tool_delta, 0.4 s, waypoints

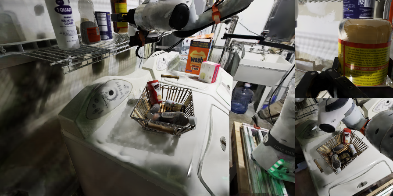R -123 27 734, -65 4 76, -76 5 -65, 68. Camera 456, 2 52 85, 100 -5 0

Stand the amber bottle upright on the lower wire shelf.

R540516535495501504460
